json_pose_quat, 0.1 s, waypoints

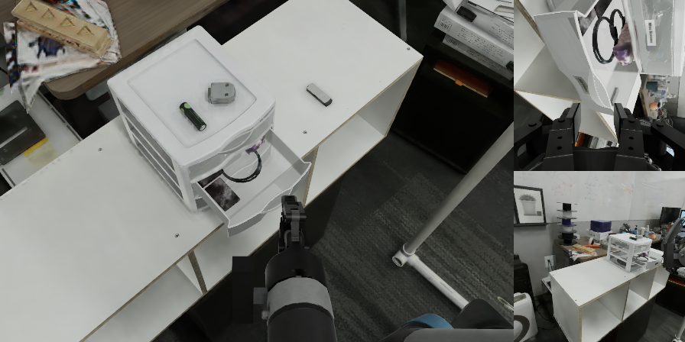R 482 -71 117, 67 -56 -49, 36 -32 87, 32. Camera 316 141 785, 34 -30 -89, -65 -76 1
{"arm": {"position": [0.482, -0.071, 0.117], "rotation": [0.458, 0.785, 0.358, 0.215], "gripper": 0.032}}

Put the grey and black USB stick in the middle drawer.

{"arm": {"position": [0.476, -0.083, 0.135], "rotation": [0.330, 0.878, 0.300, 0.174]}}
